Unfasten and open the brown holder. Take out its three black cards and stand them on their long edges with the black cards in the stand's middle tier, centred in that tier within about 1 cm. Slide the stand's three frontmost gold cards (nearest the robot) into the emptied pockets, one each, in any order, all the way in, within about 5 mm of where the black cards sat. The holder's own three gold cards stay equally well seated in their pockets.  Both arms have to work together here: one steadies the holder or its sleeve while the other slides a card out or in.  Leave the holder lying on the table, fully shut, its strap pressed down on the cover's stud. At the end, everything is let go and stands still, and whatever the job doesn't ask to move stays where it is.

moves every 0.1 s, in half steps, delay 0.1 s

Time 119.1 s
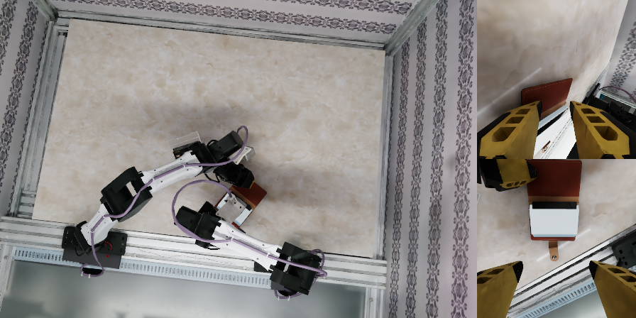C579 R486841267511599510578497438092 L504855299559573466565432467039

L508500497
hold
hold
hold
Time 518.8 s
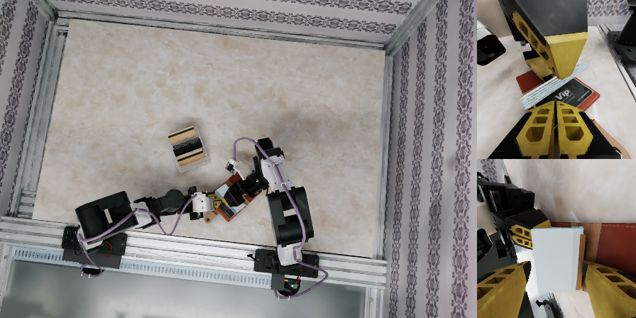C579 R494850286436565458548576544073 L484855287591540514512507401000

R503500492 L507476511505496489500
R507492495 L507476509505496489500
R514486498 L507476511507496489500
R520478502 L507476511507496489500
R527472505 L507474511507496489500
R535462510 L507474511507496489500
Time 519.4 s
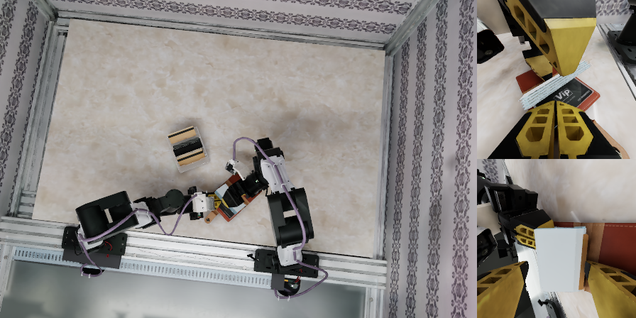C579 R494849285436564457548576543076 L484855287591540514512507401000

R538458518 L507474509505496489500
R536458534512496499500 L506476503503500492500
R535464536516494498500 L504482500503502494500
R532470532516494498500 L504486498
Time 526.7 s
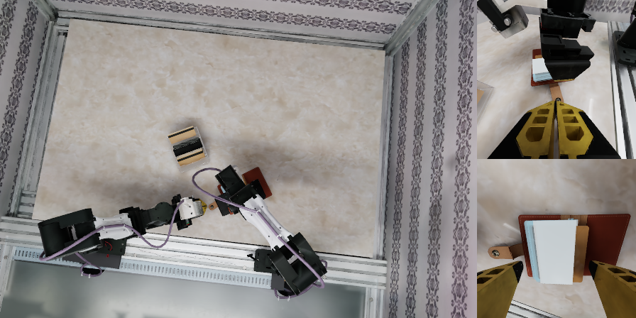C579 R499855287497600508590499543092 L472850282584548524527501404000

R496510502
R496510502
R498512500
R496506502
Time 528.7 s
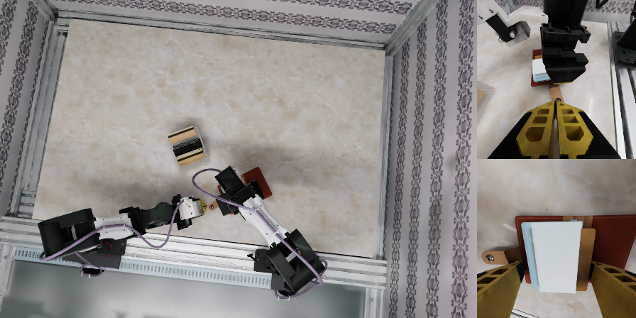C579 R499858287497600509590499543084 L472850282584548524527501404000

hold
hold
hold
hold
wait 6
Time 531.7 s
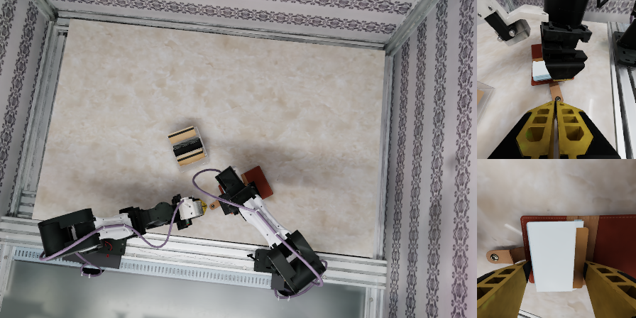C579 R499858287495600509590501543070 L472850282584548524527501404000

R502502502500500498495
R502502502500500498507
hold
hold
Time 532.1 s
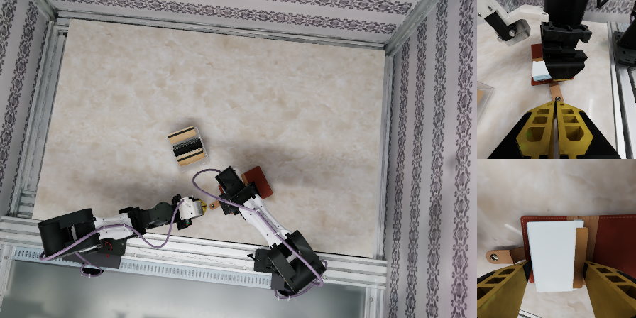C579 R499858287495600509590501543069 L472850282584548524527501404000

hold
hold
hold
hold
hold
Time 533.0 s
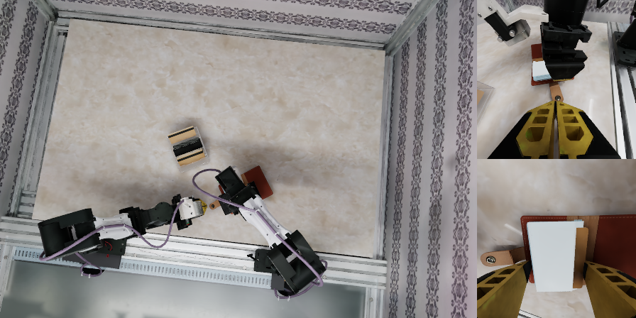C579 R499858287495600509590500543069 L472850282584548524527501404000

hold
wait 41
R499500494500492500500
R498500486500482500500
R498500480500474500500
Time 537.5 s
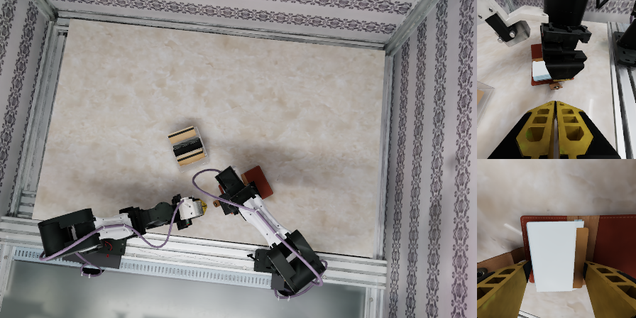C579 R499858287496600509590500544069 L472850282584548524527501404000

R497500474500470500500
R496500466498468500500
R495500460496464500500
R496500454494462501500
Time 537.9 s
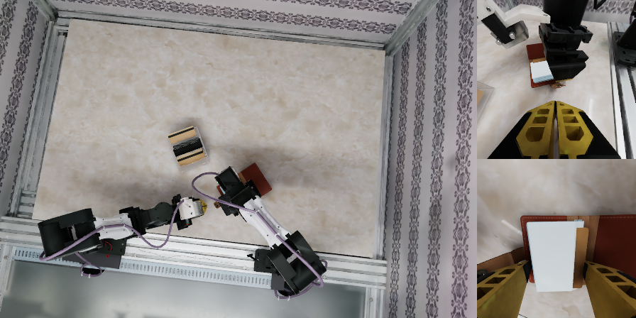C579 R498858287495599512584498554069 L472850282584548524527501404000

R498500450492462501500
R500500450488466503500
R500498450485470506500
R500496454477478513500
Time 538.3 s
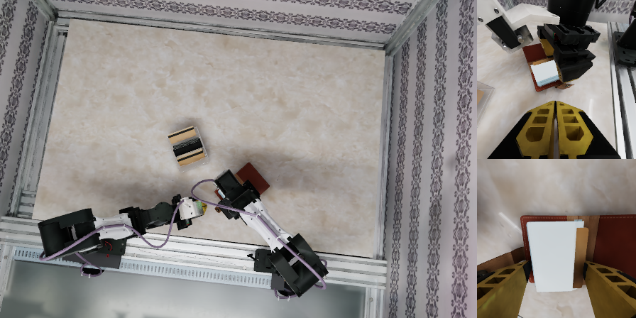C579 R498858286494599513576496565069 L472850282584548524527501404000

R501494456472484519500
R501492460467490524500
R500488466467492526500
R494484468467494528500
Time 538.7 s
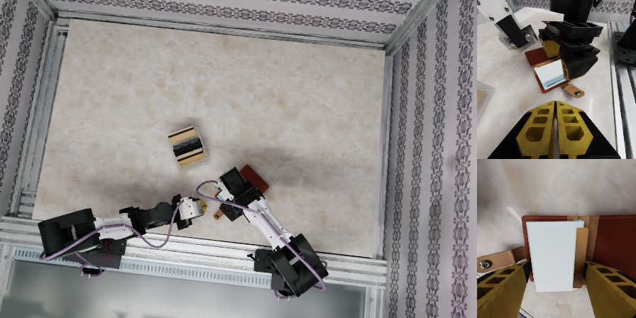C579 R499858284487599504571506570069 L472850282584548524527501404000

R490482471467494528500
R491482473467494528500
R491482473467494528500
R491484473473494523500
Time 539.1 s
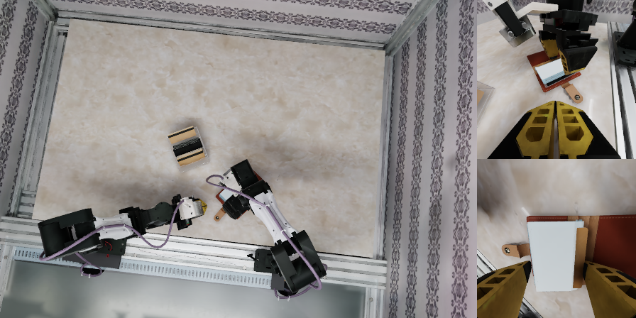C579 R499856284477597494570521569069 L472850282584548524527501404000

R491486473480494517500
R491488473485494512500
R489490473487496510500
R489490473487498510500
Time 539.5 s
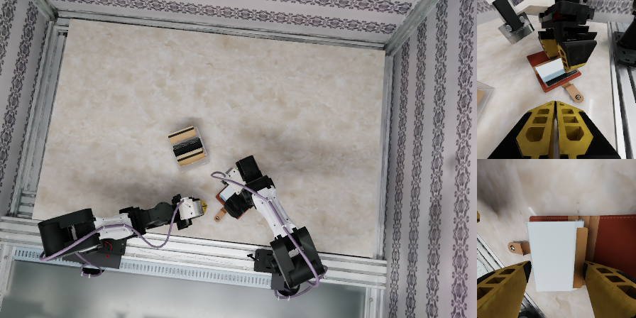C579 R500856284473596489568527568069 L472850282584548524527501404000

R491490473487498510500
R491490475487498510500
R491490477487500508500
R492492487493500505500
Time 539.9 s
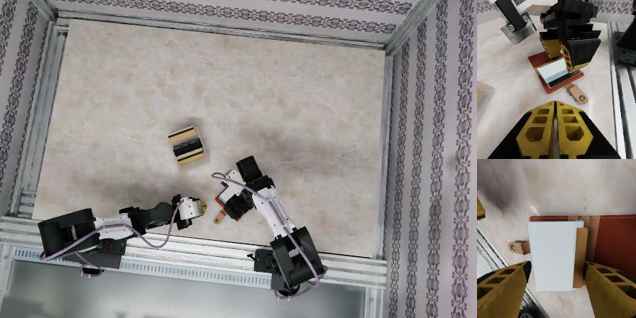C579 R499855282471594485566531568069 L472850282584548524527501404000

R496494497
R497496504
R497496508
R497498510
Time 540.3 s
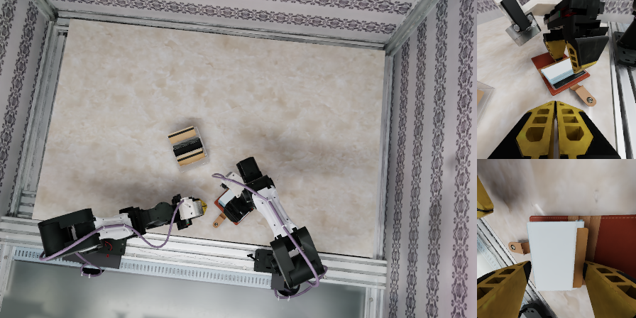C579 R499855280469593481566535567069 L472850282584548524527501404000

R497498510
R497498510
R497498510
R499498510
R499498510
R499498510
R499498508
R499498508
R499500506
R499500506
R501500506
R500500504
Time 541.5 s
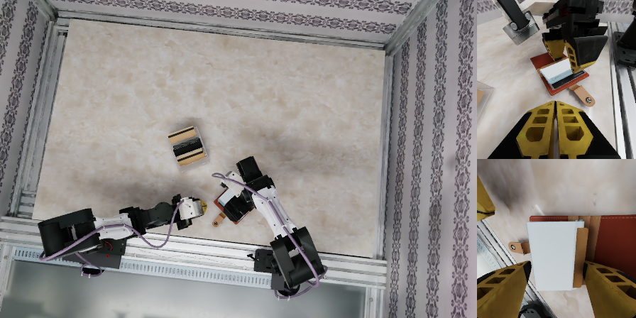C579 R499855280469593482565535567069 L472850282584548524527501404000

hold
hold
hold
hold
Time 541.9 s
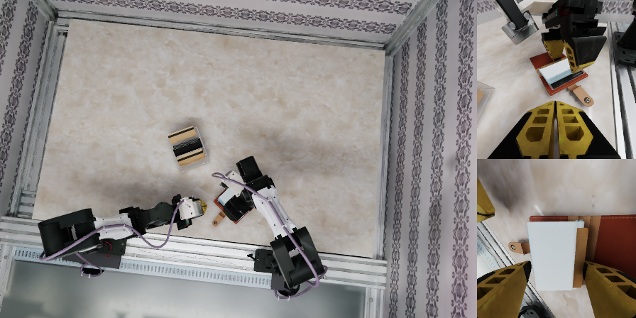C579 R498855281469594483566534567069 L472850282584548524527501404000

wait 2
R502498500496500502500 L508504501
R502498500495500507500 L518508502
R500498500493500509500 L529512503
R498498496489498511500 L536516502
R495498493488496514500 L534514500
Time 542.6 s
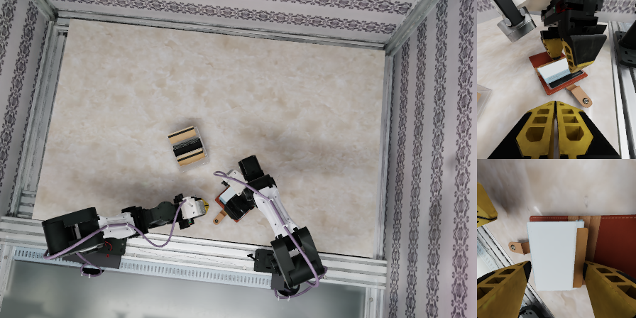C579 R499855282468594484567534566069 L475851282584549524527501404000

R493498489484496514500 L532512500
R494502485483496510500 L522508501
R494500483481494510500 L520506502
R495500478481494512500 L518508502
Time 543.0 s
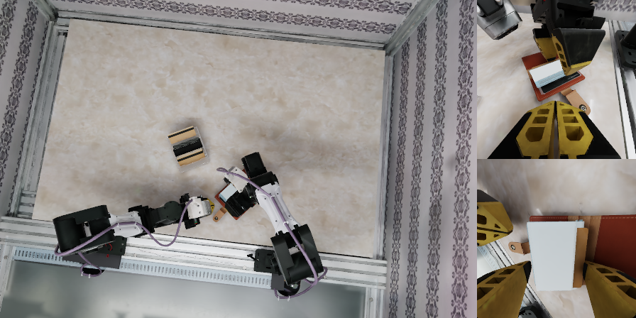C579 R499854284465592483566537566069 L478853282584548523526501403000

R497500478480496515500 L521510504
R497500476478496515500 L521512504
R497498474476494515500 L521512504
R495496474476494515500 L521512504
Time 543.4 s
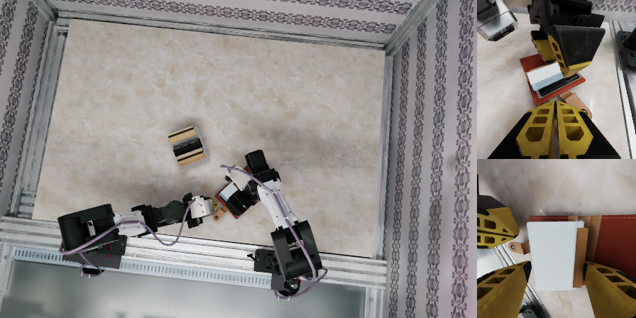C579 R500854284461590480564542564069 L481853283585548523526501403000

R495498474479494513500 L514510502
R495498474483496510500 L510510499
R495500474485496508500 L506508499
R495500474485496508500 L506508499
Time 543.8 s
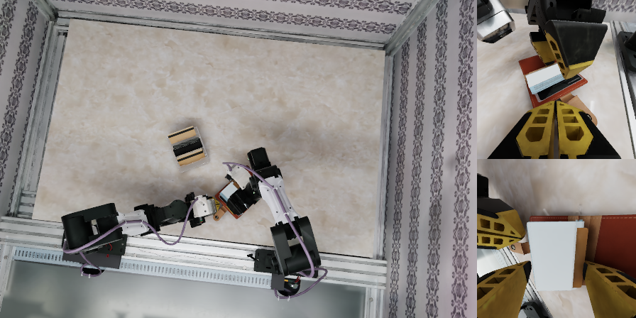C579 R500854284459589477563545564069 L482853283585548523526501403000

R495500474485496508500 L506508499
R495500476485498506500 L506508499
R497500478488498503500 L504508500
R498500484490500501500 L502504500
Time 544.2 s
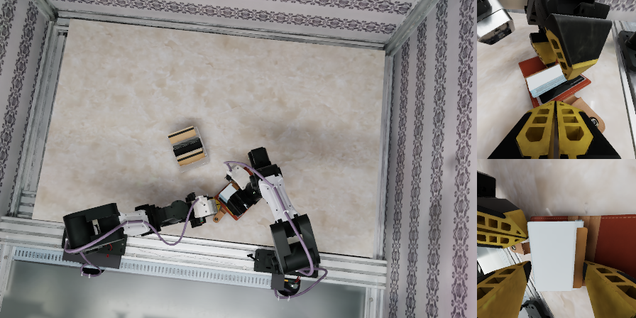C579 R499854283457587474560549563069 L483854283584548523526501404000

R500500484492500501500
R498500486494500501500 L502498504
R498500486494500501500 L502498504
R501500488 L502498504
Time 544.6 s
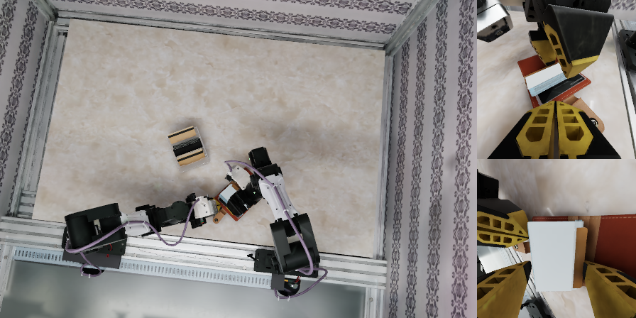C579 R499854283457586473560550562069 L483855283584549523526500404000

R501500490 L500496504
R501500490 L500496504
R501502490 L500496504
R501502492 L500498504
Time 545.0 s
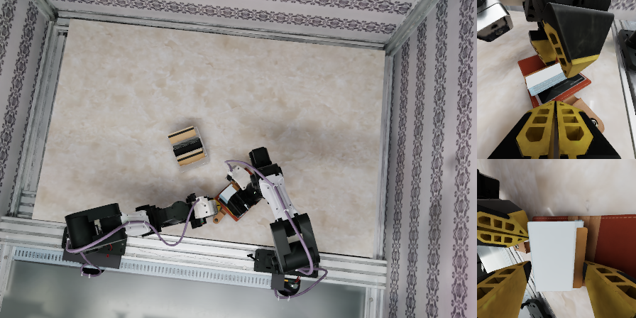C579 R500854283457586473560550562069 L483855283584549523526500403000

R499502492 L500496504
R501502492 L500498504
R499502492
R499502492
R501502492
R499500492
R499500492
R499500494
R501500494 L498496500
R499500494 L494492499
R499500494 L494490499
R499500494 L496486498
R499500494 L494486501
R499500494 L494486501
R499500494 L494486501
R499500494 L496486498
R499500494 L496486498
R499500494 L494486501
L494490499
R503504512505500495500 L493504493
R504504520509498495500 L493510493
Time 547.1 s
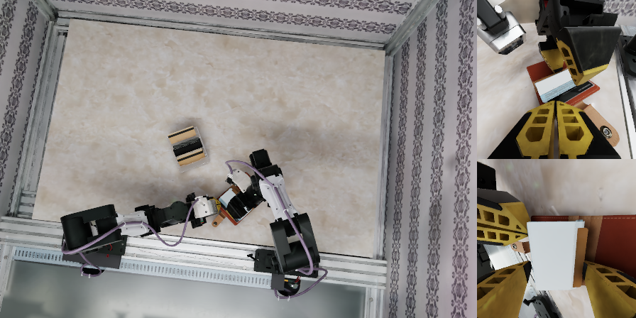C579 R499853280455583468560555558069 L483852283585546525528501404000

R504504520509498495500 L493510495
R504504520509498495500 L493510495
R504504518509498495500 L495510493
R504504518509500495500 L495510493
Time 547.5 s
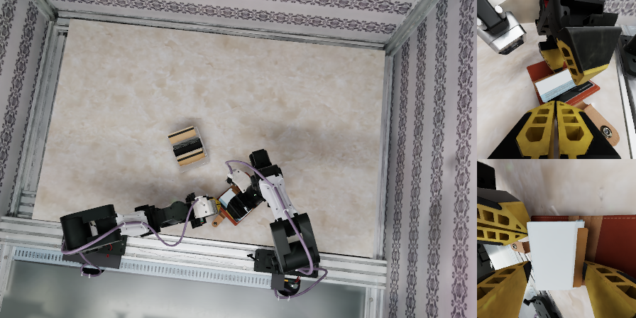C579 R499853280455583468560555559069 L483852283585547525528501404000

R504504518510500497500 L495508495
R504504518508500497500 L495508495
R504502518508500497500 L496506497
R504502518508500497500 L496506497
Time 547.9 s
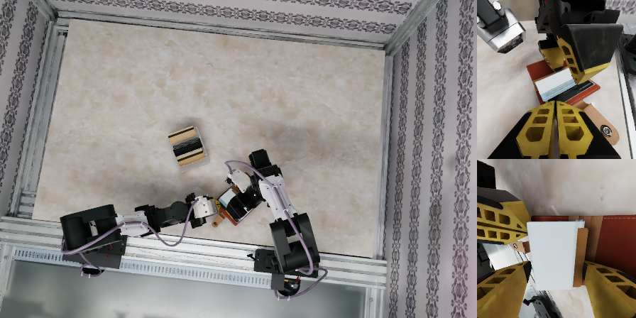C579 R499853280455584468560554559069 L483852283584547525528501404000

R502502518508500497500 L496506497
R502502518508500499500 L498504496
R500502514506500499500 L500502496
R499502512
R499500510
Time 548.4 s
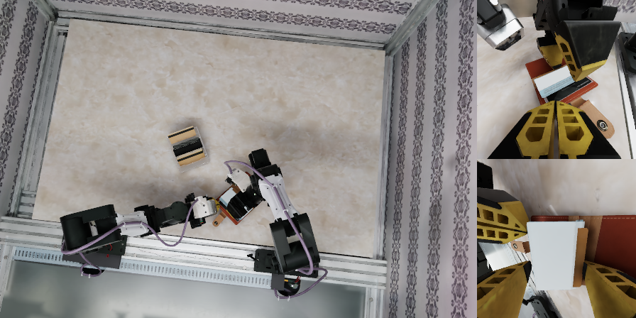C579 R500853280457585469560553560069 L482853283584548524527501404000

R497500510
R497500508
R497500504
hold
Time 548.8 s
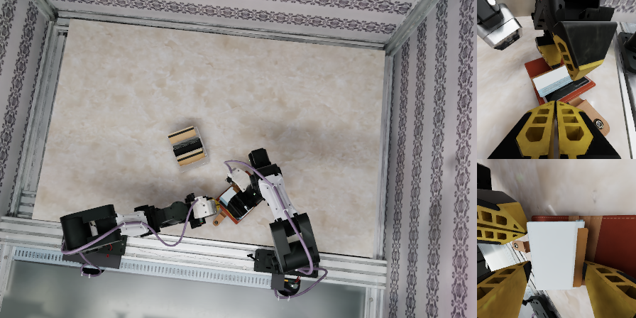C579 R500853281458585470561552560069 L482853283584548524527501404000

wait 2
L504500503
L509502507
L513502508
L517500510
L522500513
L524502517
L520504516
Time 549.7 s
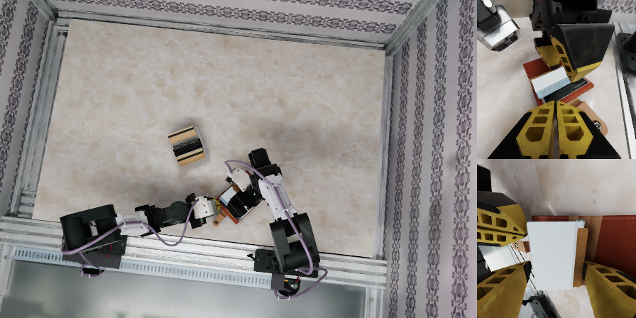C579 R500853281458585470561552560069 L483852283585548523526500404000

L514510514
L511512511
L511512511
L511510511
L511510511
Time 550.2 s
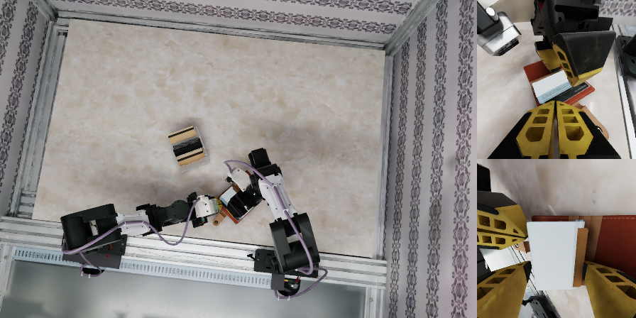C579 R500853281458585470561552560069 L484852283585547523526500404000

L509508509
L505504509
L505498509
L505492507
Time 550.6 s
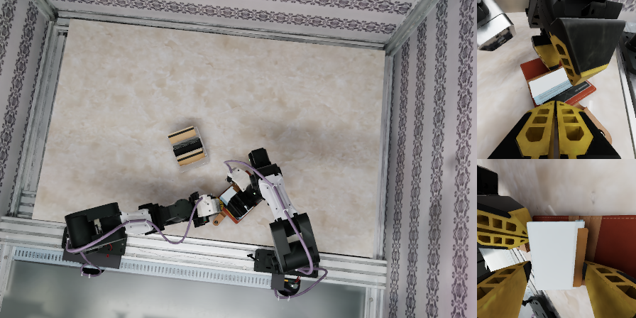C579 R500854281458586470561551560069 L485854283584549522525500403000

L505492507
L505492507
L503492508
L503492506
L505492505
L500490504
L496490500
L496486498
L496486498
L496486498
L496486498
L496486498
L496486498
L496486498
L496486498
L498488498
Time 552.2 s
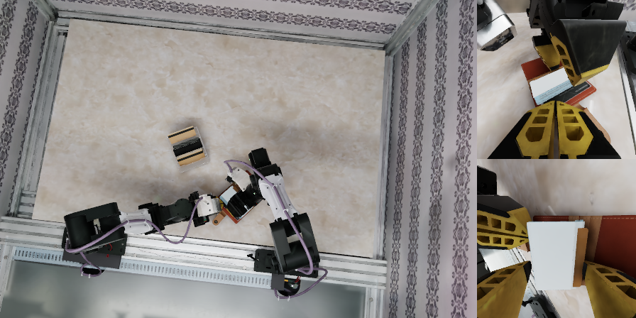C579 R500854281457586470561551560069 L485854284584550523526500403000

L498492498
L500494496
L500496496
L502498496
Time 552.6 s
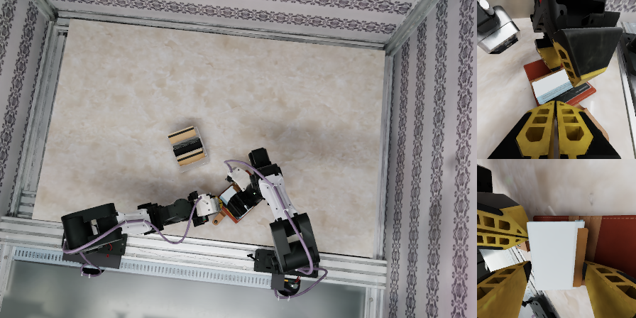C579 R500854282457585471561551560069 L484853284584549524527501404000

hold
hold
hold
hold
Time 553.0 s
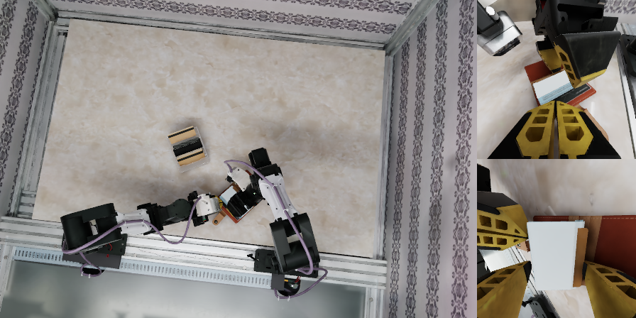C579 R500854282457585471561551560069 L484852284584548524527501404000

L500504498
L504504502
L506504503
L511504505
L515504506
L517504504
L516504502
L517504504
L517504504
L517504504
L516504502
L514504502
L514504502
L510504501
L504504500
L502506500
L498508498
L500508498
L500510500
L500510500
L500510498
L500510498
L500510498
L500512500
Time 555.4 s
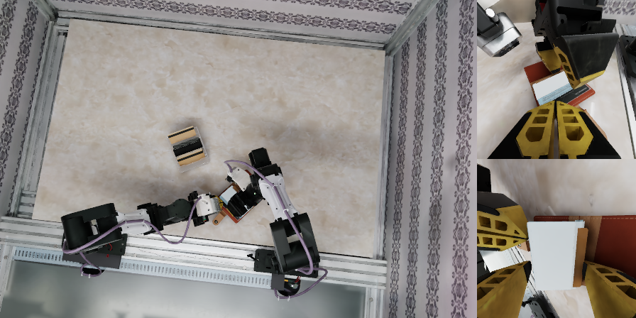C579 R500854282457586471561551561069 L485852284585548524527501404000

L498512500
L498512500
L498512500
L494510497
L487508495
L487508495
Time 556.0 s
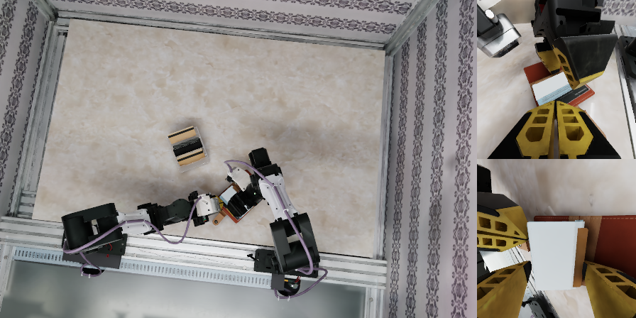C579 R500854282457586471561551561069 L485852284585547524527501404000

L485510494
L483514494
L483516494499500506500
L483516494499502506500
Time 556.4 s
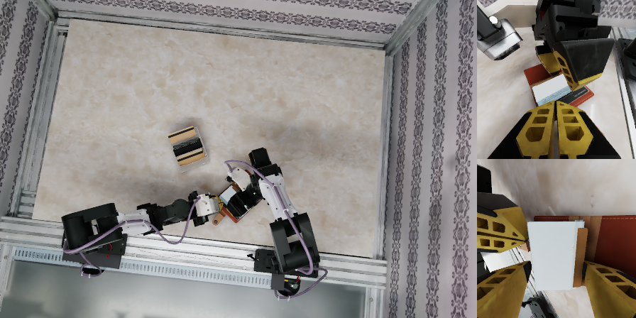C579 R499853282456585471560552561069 L485851284586545524527501404000

L483518494499502508500
L483518494499500508500
L483520494497500508500
L485516494497500508500
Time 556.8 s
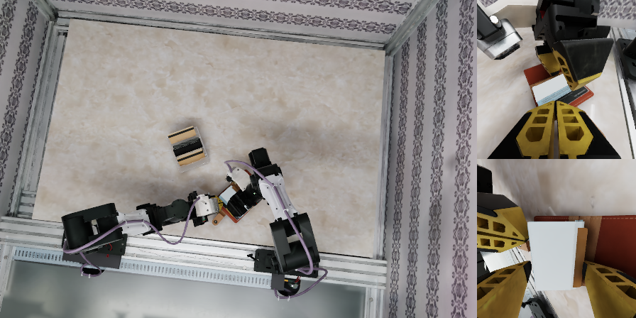C579 R499853282456585471560552561069 L485851284586545524527501404000

L489512495499500506500
L492508497
L494508497
L496506498
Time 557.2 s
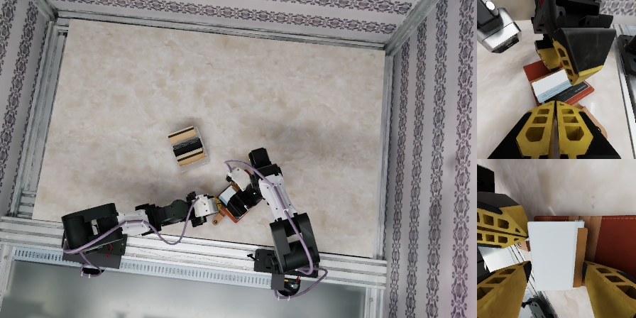C579 R499853282456585471560552561069 L483853284585547524527501404000

hold
hold
hold
hold
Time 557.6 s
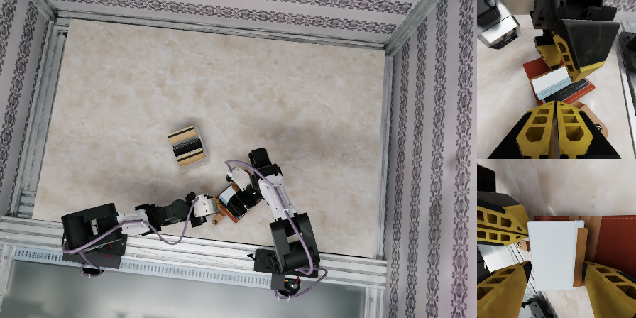C579 R499853282456585471560552561069 L483853284584548524527501404000

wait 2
L504496502
L506496501
L510496503
L513494505
L517492506
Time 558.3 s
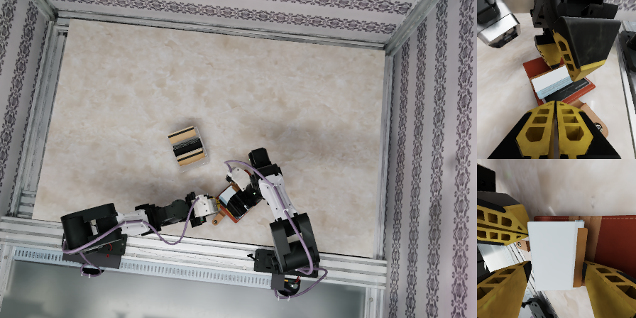C579 R499853282456585471560552561069 L483854284584549524527501404000

L521492508
L523490507
L521490506
L517494504
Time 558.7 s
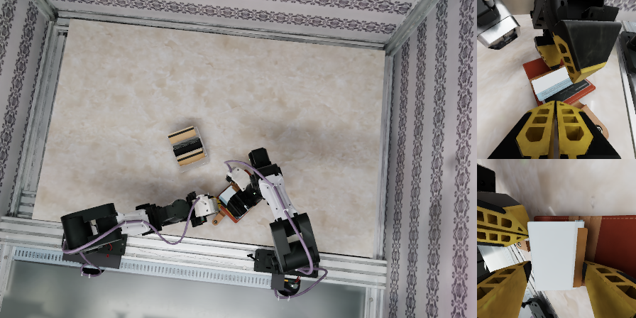C579 R499853282456585471560552561069 L483853284584549524527501404000

L515496504
L515496504
L515496504
L512498503
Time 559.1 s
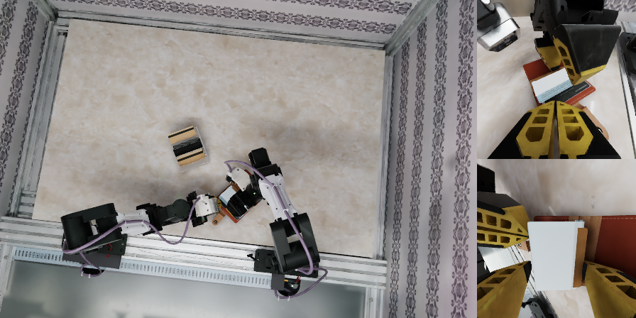C579 R499853282456585471560552561069 L484853284584549524527501404000

L508500503
L508500503
L508500501
L508500501
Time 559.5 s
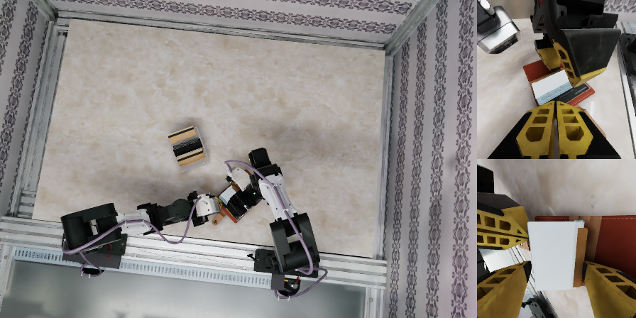C579 R499853282456585471560551561068 L484853284584549524527501404000

L506500501
L506500501
L496500498501502494500
L486498498503502490500
L478498501503502490500
L470498504503502490500
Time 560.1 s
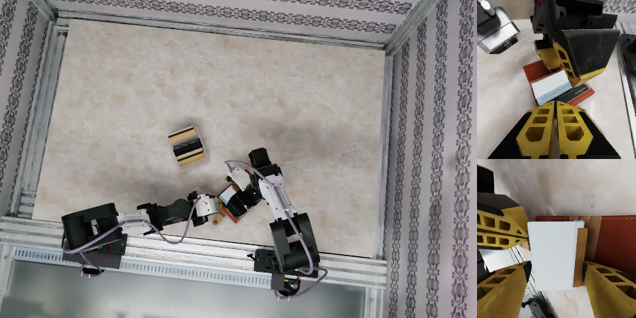C579 R499854282457585471560551561068 L484852284585547524527501404000

L468500506503500492500
L472500503501502494500
L476498503501504494500
L476498505500504496500
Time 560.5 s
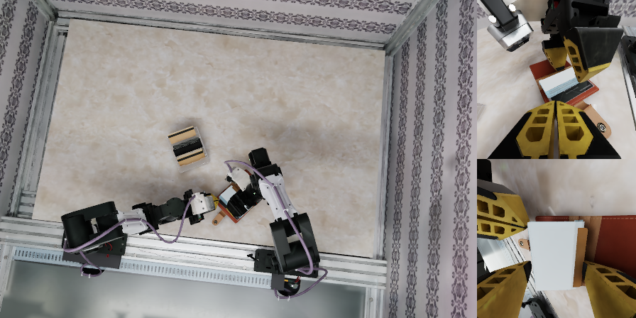C579 R499854282457585471560551561068 L481852286585545527529502404000

L474500503
L476500501500506498500
L479498494500506496500
L485494492500506496500
